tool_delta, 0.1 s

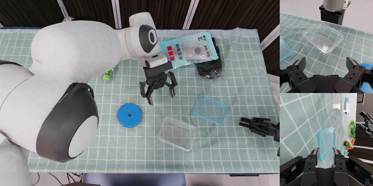R 443 774 175, -79 45 41, -40 -89 20, 29. L 102 728 256, 29 64 -71, -93 0 -37, 85. Camera 837, 2 93 36, 100 -2 0

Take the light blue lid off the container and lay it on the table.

R503532467498501500501 L500500500
